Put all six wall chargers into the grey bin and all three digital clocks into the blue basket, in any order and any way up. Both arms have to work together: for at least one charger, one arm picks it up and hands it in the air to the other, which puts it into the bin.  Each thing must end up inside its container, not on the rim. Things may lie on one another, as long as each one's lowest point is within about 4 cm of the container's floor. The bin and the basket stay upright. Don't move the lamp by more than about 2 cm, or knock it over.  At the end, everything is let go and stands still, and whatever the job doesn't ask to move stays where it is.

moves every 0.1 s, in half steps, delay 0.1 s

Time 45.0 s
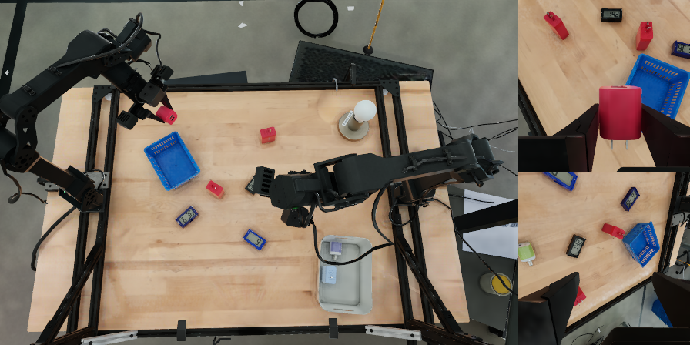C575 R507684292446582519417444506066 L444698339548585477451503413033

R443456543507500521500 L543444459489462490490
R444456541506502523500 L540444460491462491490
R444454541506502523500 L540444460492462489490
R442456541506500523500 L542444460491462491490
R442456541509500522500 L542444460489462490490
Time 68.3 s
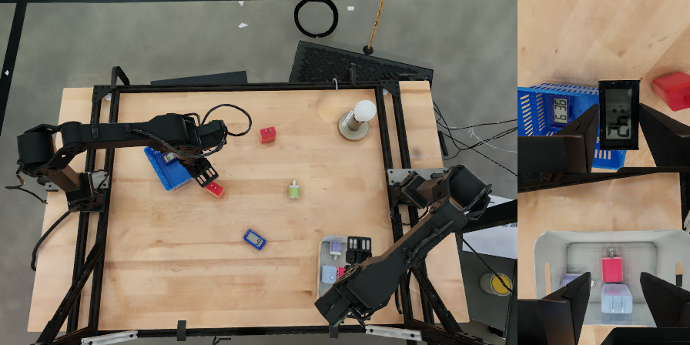C575 R565717241526597500491502400044 L455725316500600504560503420034

L420502490491514505490
L453502492493508501490
L479502497
L494500499
hold
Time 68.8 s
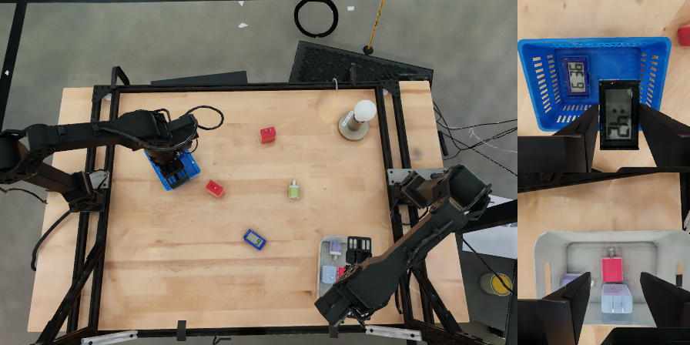C575 R565717241526597500491502400044 L441724315499600499554500416034

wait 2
L501512498
L504524497
L502532496
L501522498
L500522500
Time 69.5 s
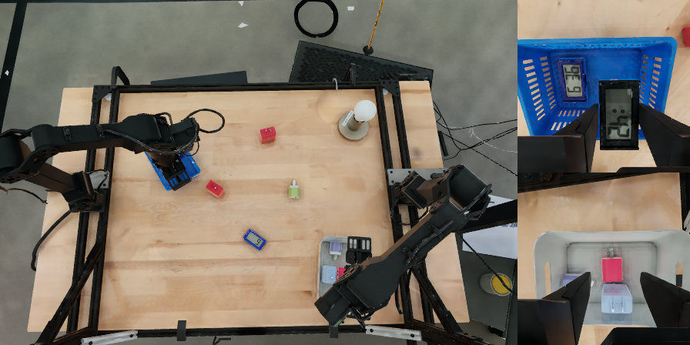C575 R565717241526597500491502400044 L441729314499600499553499415034

L500526500
L500532500
L500530500
L500530500
L498532499
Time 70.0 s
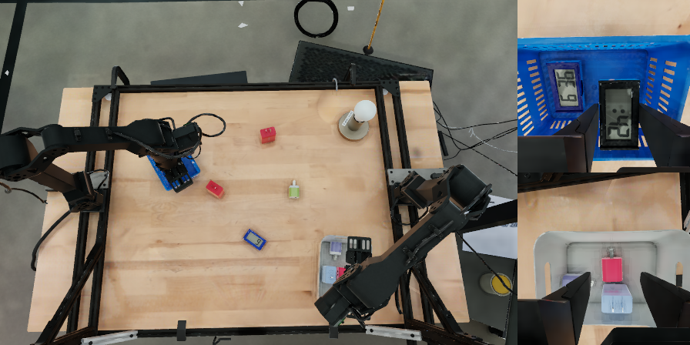C575 R565717241526597500491502400044 L441735314499600499553499416034

L500522500
L500518500
L500520500
L498516499499500502514
L500506500500500500510
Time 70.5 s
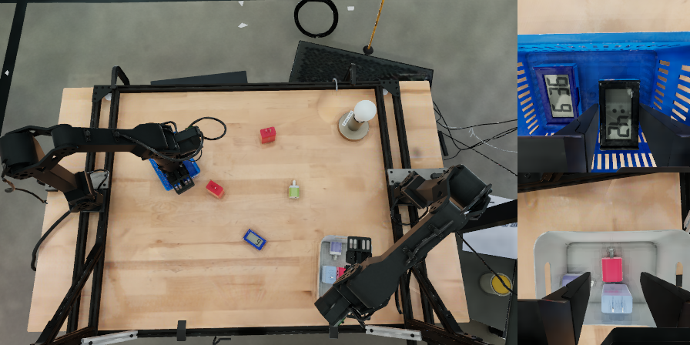C575 R565717241526597500491502400044 L441741314499600499554500416034

L500500500500500500508
hold
hold
hold
L500464500
L500426500
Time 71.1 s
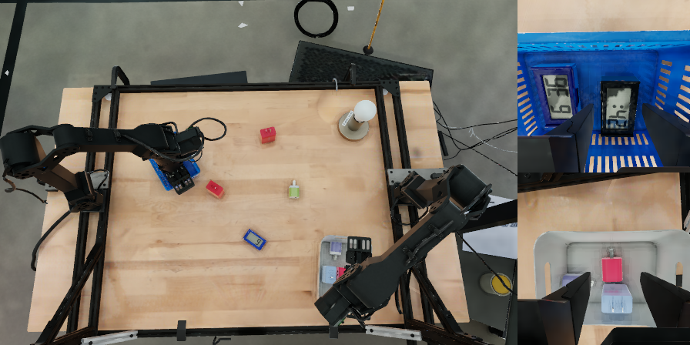C575 R565717241526597500491502400044 L442740314499600499554499416043

L500406500500500500516
L500406500500502500516
L500444500500500500510
L500482500
hold
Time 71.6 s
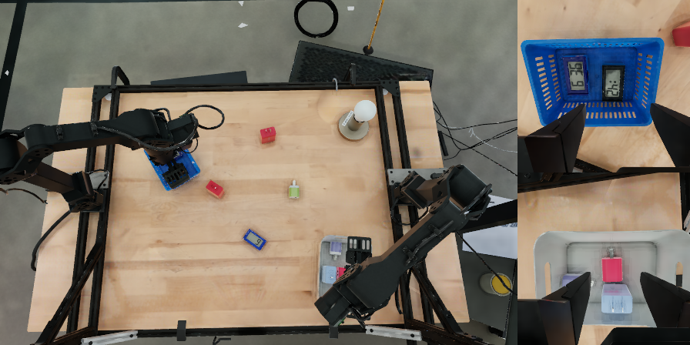C575 R565717241526597500491502400044 L441722314498600498553500415058

hold
hold
L513500495501508498500
L557498484501528494500
L611502461499554488500
L657508430500578482500
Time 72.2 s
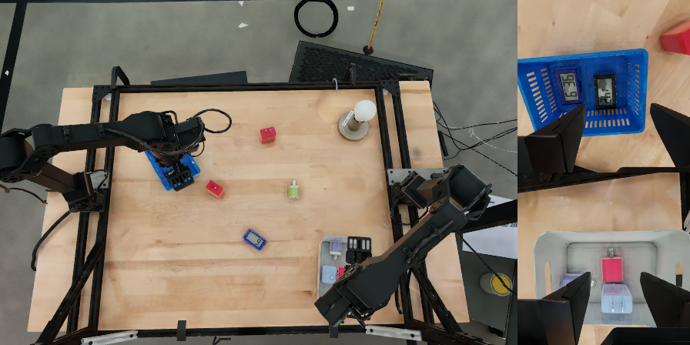C575 R565717241526597500491502400044 L449723312501600499543498410058

L678518394500592478500
L678528361500596478500
L660536338500594478500
L628542336499586479500
L589538356499568484500
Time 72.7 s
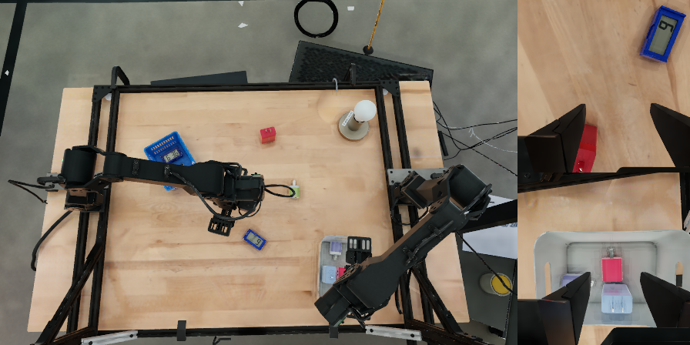C575 R565717241526597500491502400044 L489730281515598491466496406058

L549526406498542490500
L519510462500516496500
L505502494
hold
hold
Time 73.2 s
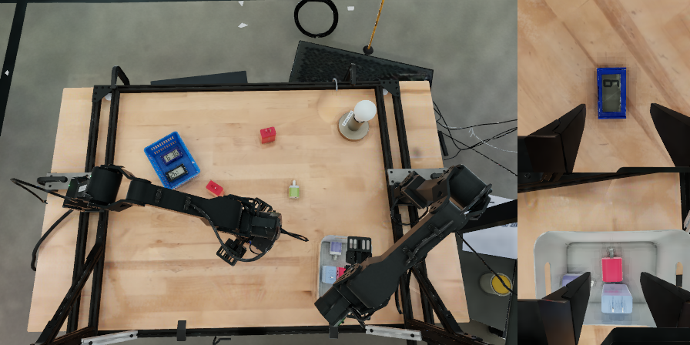C575 R565717241526597500491502400044 L498735265518597485443498418058

hold
L504510500
L508522497
L510528498
L511530496
L510528498
L507520499
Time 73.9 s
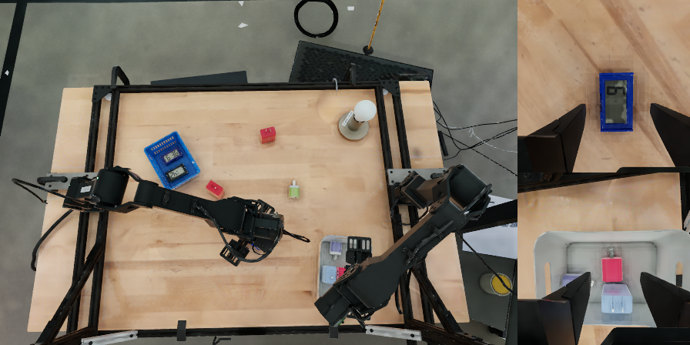C575 R565717241526597500491502400044 L500740264518597485443498418058

L505518498
L506520496
L504516497500500500460
L500506500500500500460
L499502502500498500460
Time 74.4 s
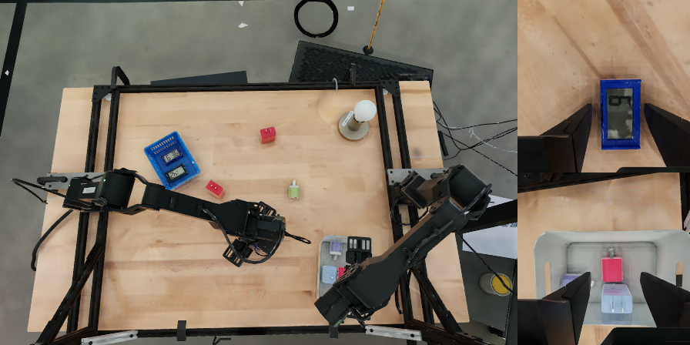C575 R565717241526597500491502400044 L501745264518597485443498418040

L500500500500500500468
L500500500500500500467
L500500500500500500467
L490456506
L480412513
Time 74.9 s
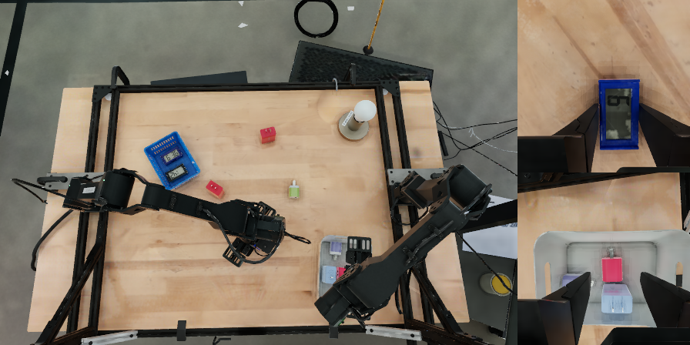C575 R565717241526597500491502400044 L501744264518597485443498418034

L465402530498492499490
L452418543500484500490
L466460532500488500490
L488486510
hold
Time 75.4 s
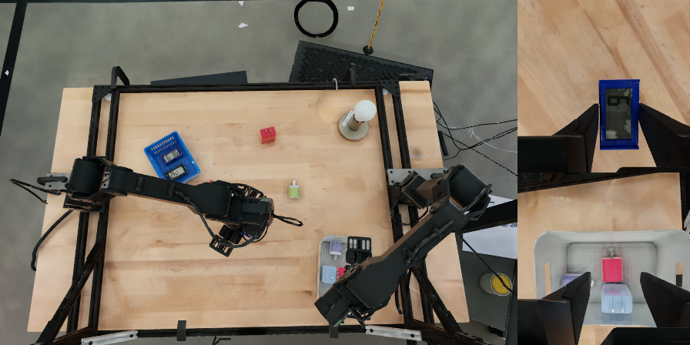C575 R565717241526597500491502400044 L493726271519597487450498413034

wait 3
L498498508500498500490
L488492534500488500490
L471486568500476500490
L455482600500464500490
L435482617499454502490
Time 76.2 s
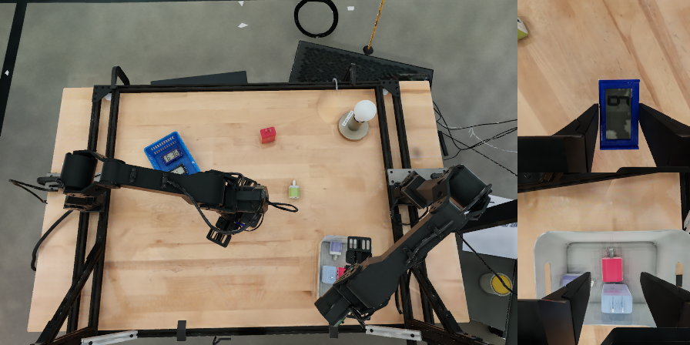C575 R565717241526597500491502400044 L490724280521597489459498409034

L414484629502446501490
L395490627500442500490
L381498620500438500490
L372506606500438500490
L371510586500440500490
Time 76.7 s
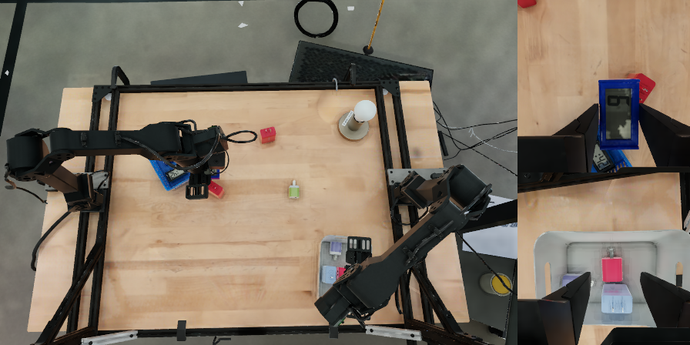C575 R565717241526597500491502400044 L466721311523597500507498400034

L373518567500444500490
L385522548500450500490
L404522533500458500490
L430518519502468501490
L458512508500482500490
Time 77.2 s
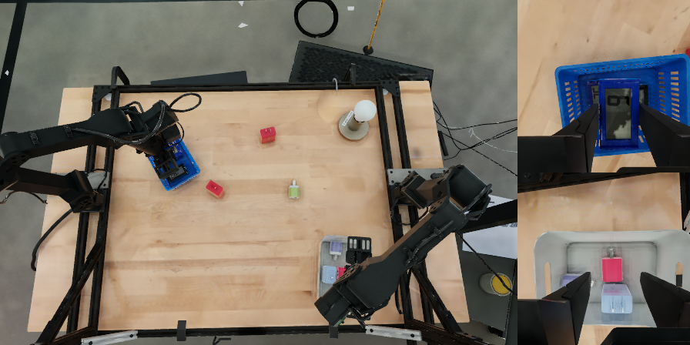C575 R565717241526597500491502400044 L438725324521597510548499412034

L483504503501492498490
L497500501
L500500500
hold
hold
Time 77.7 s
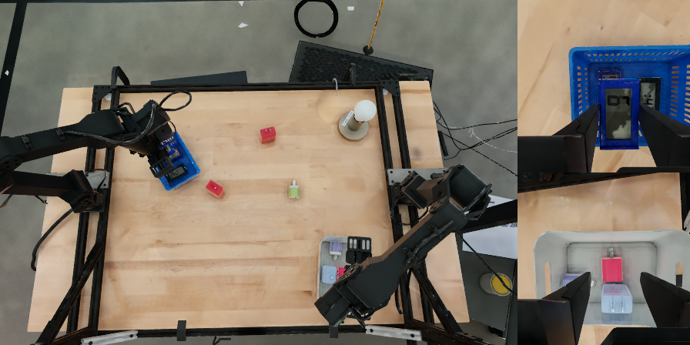C575 R565717241526597500491502400044 L435726325521597512553499415034

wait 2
L500512500
L500524500
L498532499
L500530500
L500530500
L499530502
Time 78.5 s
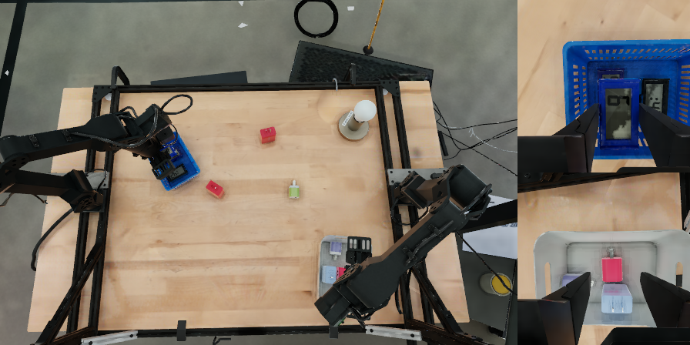C575 R565717241526597500491502400044 L435731325521597512553499415034

L500528500
L500526500
L498526499
L498516499499500502514
L498506499499500502510
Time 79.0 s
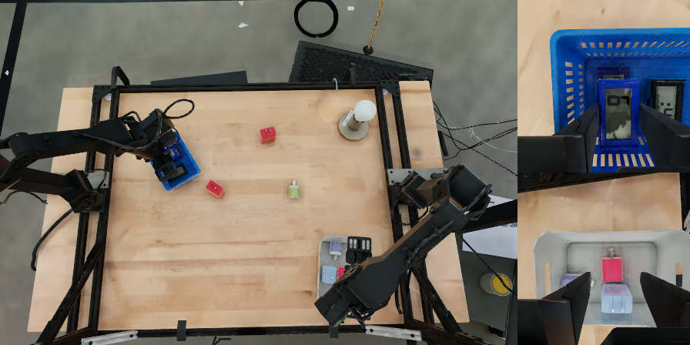C575 R565717241526597500491502400044 L434738325521597512554499416034

L500500500500500500508
hold
hold
hold
L500470500
L500440500
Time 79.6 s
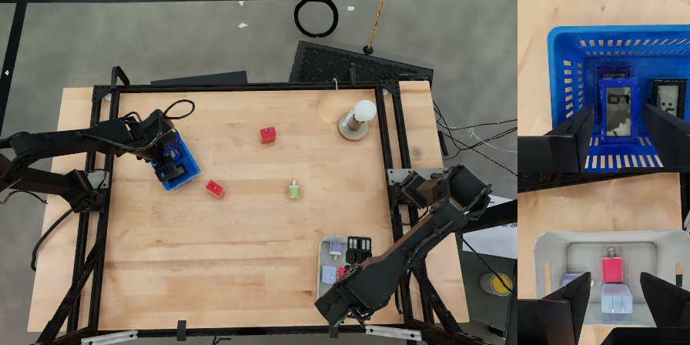C575 R565717241526597500491502400044 L435738325521597512554499416043

L502424501
L500426500
L501424503500500500537
L500424500500500500537
L500454500500500500525
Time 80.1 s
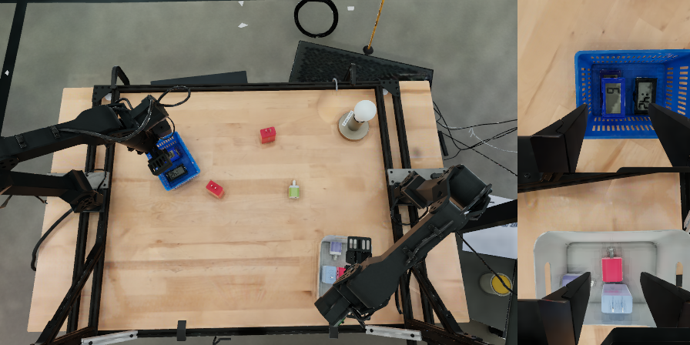C575 R565717241526597500491502400044 L435720326520597512554499416064

L500484500500500500507
hold
hold
R491502505499506502500
R471506517503522504500
R444512541506544505500
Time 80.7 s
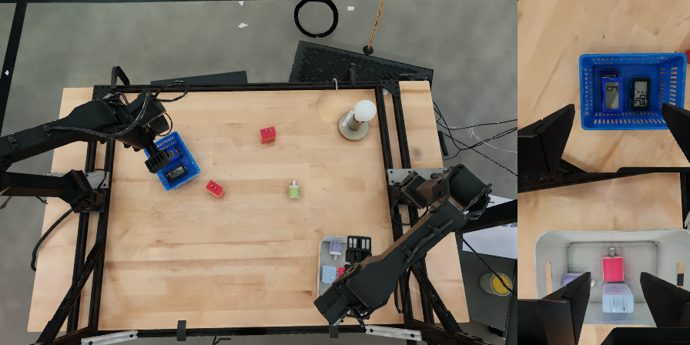C575 R564717242526597499488503401044 L435716326520597512554499416079

R420518567511566510500
R404522591513582511500
R400524611514594512500
R407526630514600512500
R421526642514600512500
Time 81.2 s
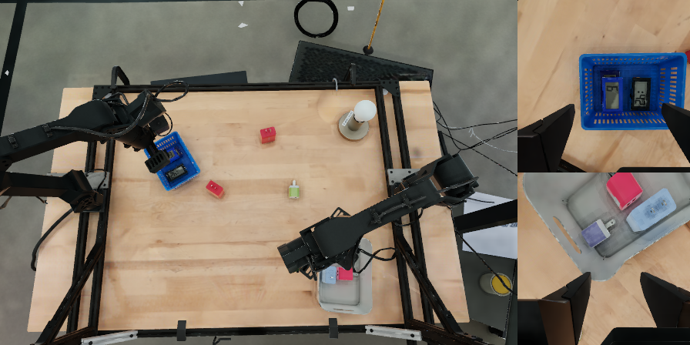C575 R543722263515599496430508429044 L435716326520597512554499416079

R437522645513598511500
R453520640511592510500
R471518622510578507500
R484514595509558504500
R494508557505536503500
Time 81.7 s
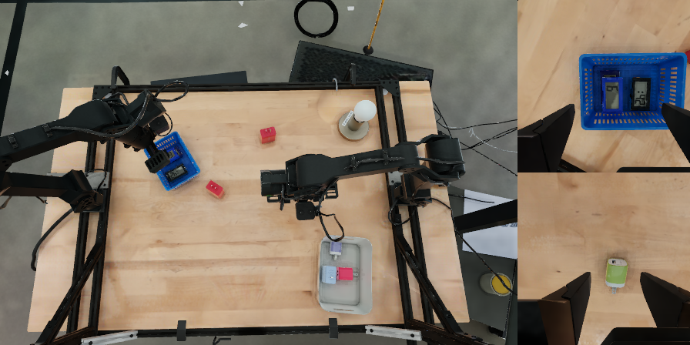C575 R530727296504600500400504499044 L435716326520597512554499416079

R500504522502514501500
R503502504
hold
hold
hold
R496530498500496500510
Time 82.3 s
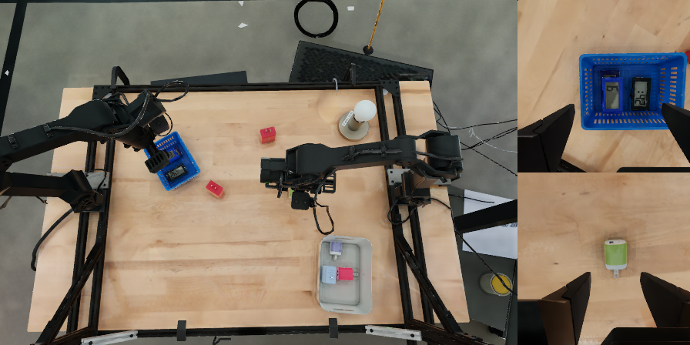C575 R530727301503600501400503509044 L435716326520597512554499416079

R494560495498490499510
R494564495500490500507
R497550496
R498542499
R499534502
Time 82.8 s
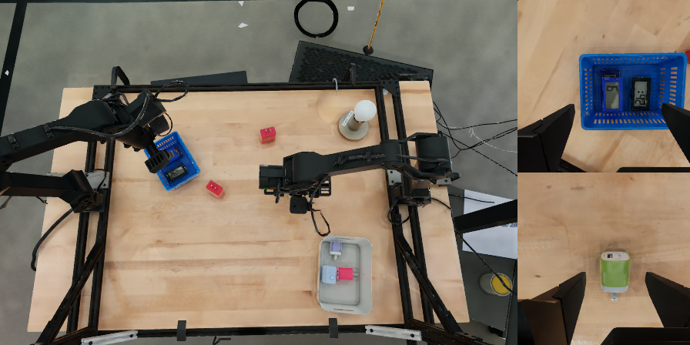C575 R529738300502600501400502503053 L435716326520597512554499416079

R502528501
R500516500500500500460
R500506500500500500460
R500500500500500500460
R500500500500500500472
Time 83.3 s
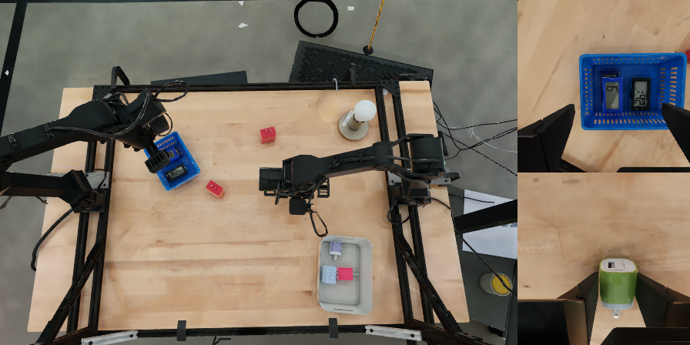C575 R529744300503600501400503503029 L435716326520597512554499416079

R500500500500500500472
R500500500500500500472
R500470500
R500440500
R510426471
R521428444500504500490
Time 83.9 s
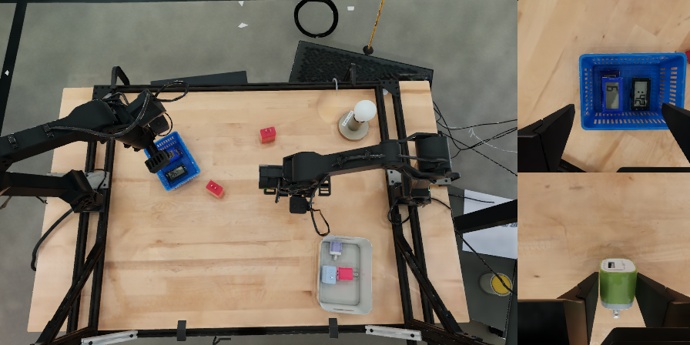C575 R529736299503600501400502503029 L435716326520597512554499416079

R529432418
R533434411500504500490
R534438408500504500490
R536436409
R523462444
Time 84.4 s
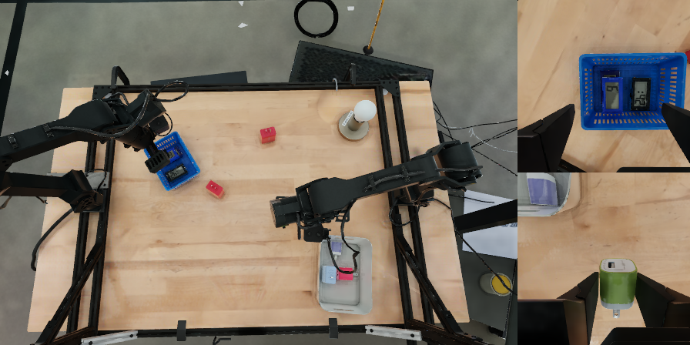C575 R536720279502600502400502506029 L435716326520597512554499416079

R506486483
hold
hold
hold
R501500489
R502502461
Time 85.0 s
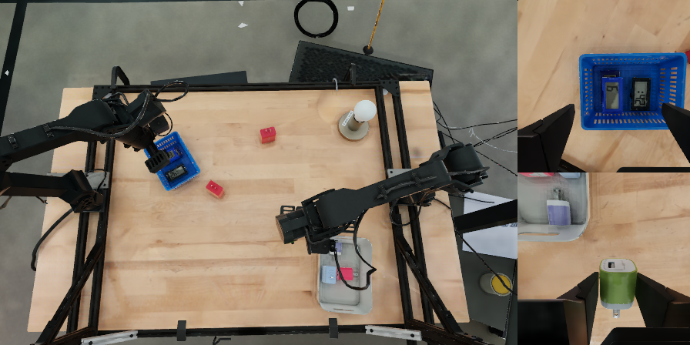C575 R538716274502600502400502507029 L435716326520597512554499416079

R508504421
R519504389500502500490
R532506367
R549508359500504500490
R562510366
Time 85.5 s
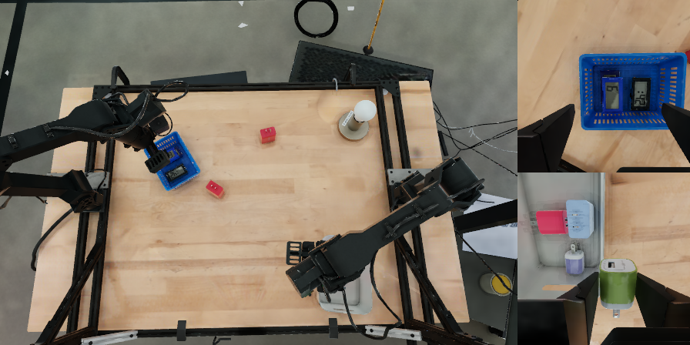C575 R543718250501600503400501507029 L435716326520597512554499416079

R566510381
R559508409
R538504445
R515502478
R504502496
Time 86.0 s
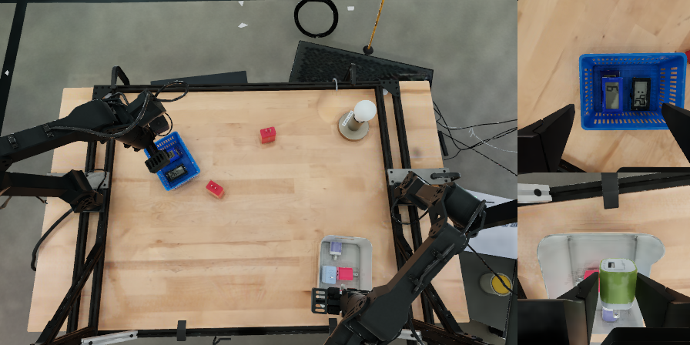C575 R555719227501600503400501509029 L435716326520597512554499416079

hold
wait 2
R501530503
R499560502
R501560503
R500558500
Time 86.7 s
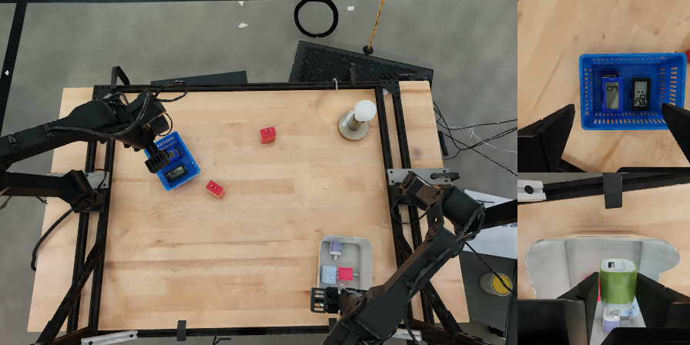C575 R556727227501600503400501509029 L435716326520597512554499416079

R500566500
R499558502
R502538501
R498526499
R499516502500500500514
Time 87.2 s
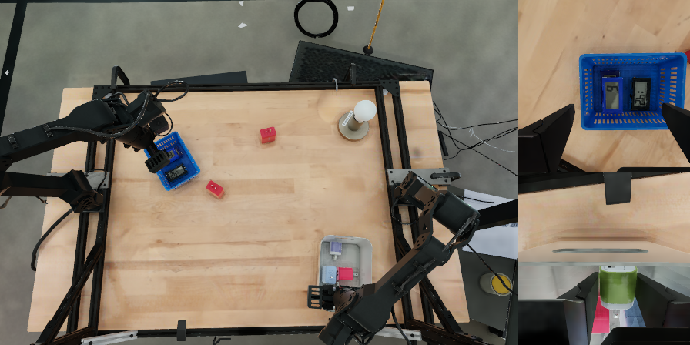C575 R556739228501600503400501508029 L435716326520597512554499416079

R500506500500500500510
R500500500500500500508
hold
hold
hold
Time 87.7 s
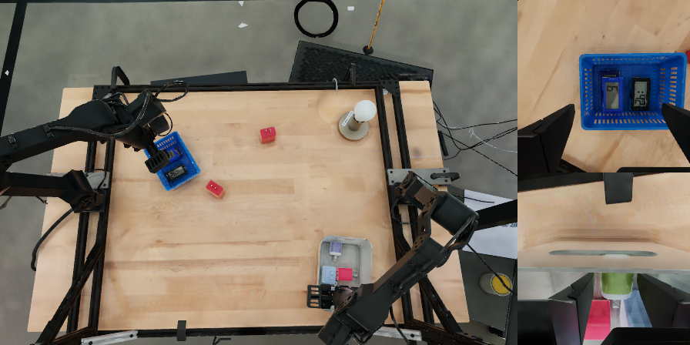C575 R556740228501600503400501508038 L435716326520597512554499416079

R500462500
R500424500
R498404499
R498406499
R476416517497508501514
R456424539498516504514
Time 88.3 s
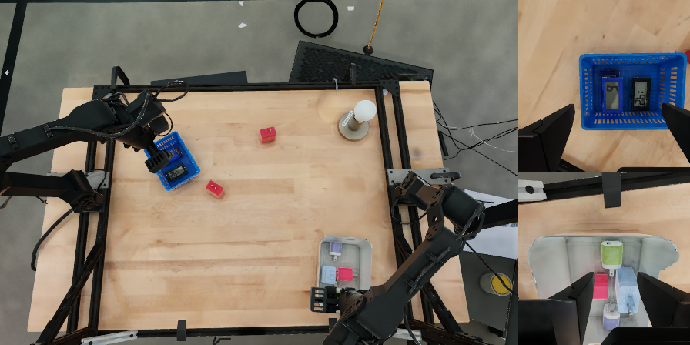C575 R555724227501600503400501509038 L435716326520597512554499416079

R465458530498512504509
R488486510
hold
hold
R495500502500504500500
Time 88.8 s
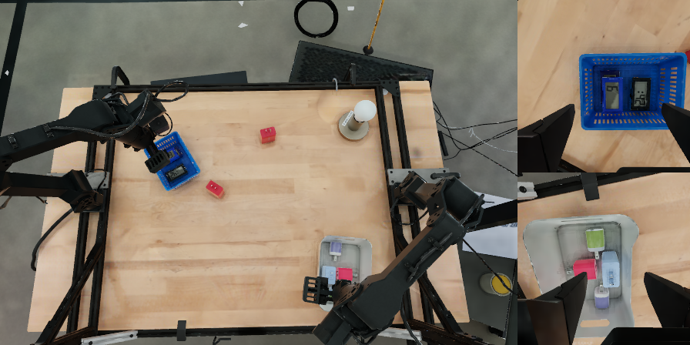C575 R550715232500600502401499516051 L435716326520597512554499416079

R478502505501514503500
R454504511498528508500
R431506517496544512500
R411508527497556514500
R396510538496566516500
R385510552495574520500
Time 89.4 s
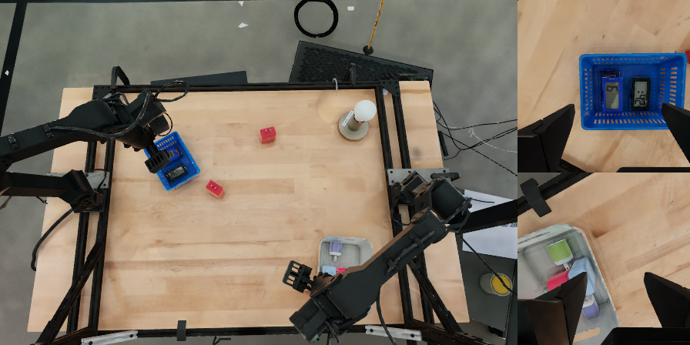C575 R535717237492600502412492547051 L435716326520597512554499416079

R379510565493580523500
R373512580492586525500
R374510592490588524500
R379510605489588526500
R388510614489586526500
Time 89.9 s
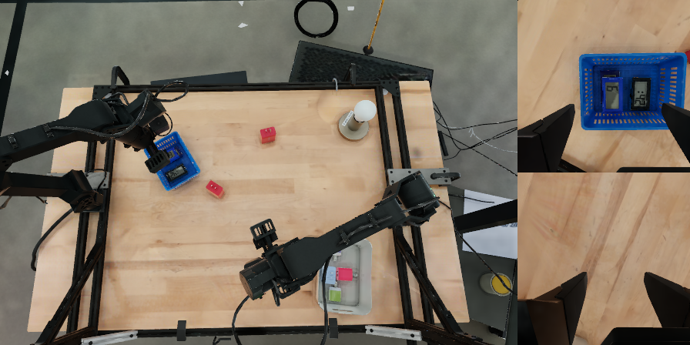C575 R505720256475597509468483593051 L435716326520597512554499416079

R399510618491584527500
R413508618489578526500
R426506613489570526500
R441506602491560522500
R455506587493550519500
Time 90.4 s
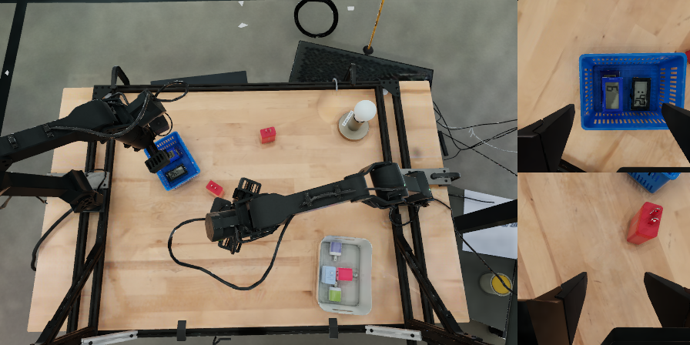C575 R483723284464591522537491593051 L435716326520597512554499416079

R468502565495536515500
R483500539497522510500
R492498516500508504500
R496498503
hold
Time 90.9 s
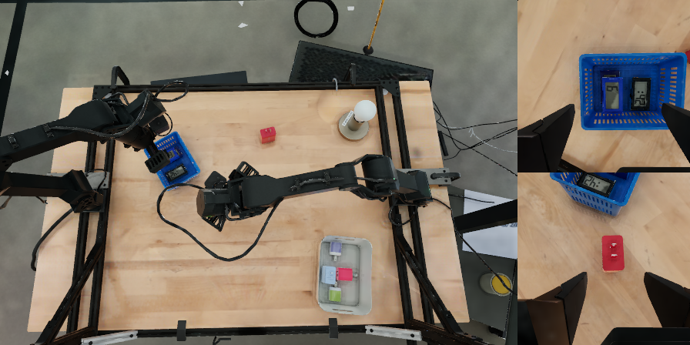C575 R477724296462588529557498582051 L435716326520597512554499416079

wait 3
R487524509500498500500
R472550520500494500500
R471554522501494498500
R479542514
R483532512
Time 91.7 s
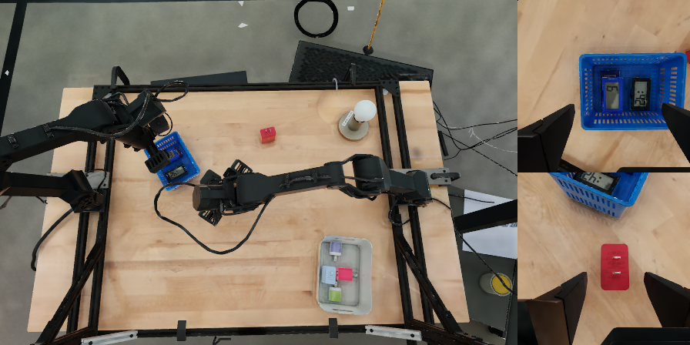C575 R473732299462588528555497584051 L435716326520597512554499416079

R486528511
R489524508
R494512504499500502460
R497504501499500502460
R500502500500500500461
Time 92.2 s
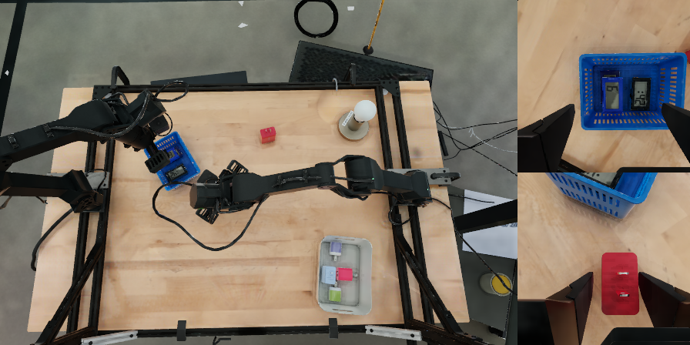C575 R470738301461588528555498584040 L435716326520597512554499416079

R500500500500500500474
R500498500500500500474
R502500501500500500474
R500468500
R500440500
R498420499
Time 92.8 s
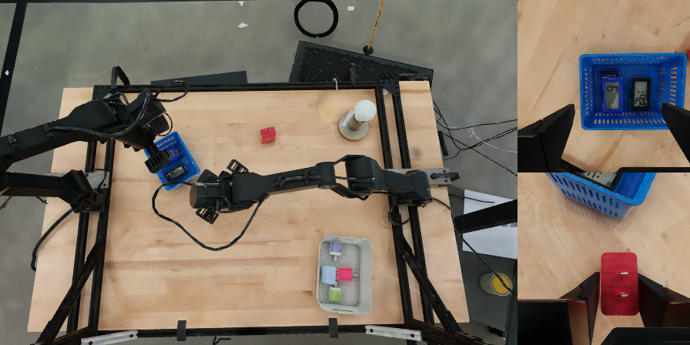C575 R470735301462588527554498584027 L435716326520597512554499416079

R500422500
R500426500
R500424500
R500454500
R500484500
